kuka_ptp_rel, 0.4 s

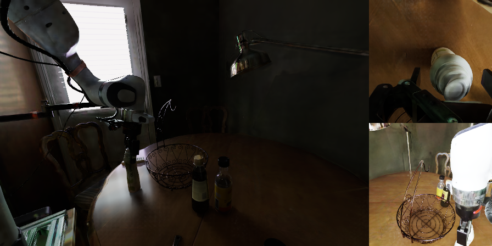R joints 27 -5 3 -145 7 130 25, 337 221 153, -21 -1 -98, -1 100 -1, 82. Camera 233 -406 466, 51 82 -27, 84 -54 -5

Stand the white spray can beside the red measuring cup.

PTP_REL {A1 0.03, A2 -0.04, A3 -0.05, A4 -0.06, A5 0.00, A6 0.03, A7 -0.02}
GRIP(82.0)
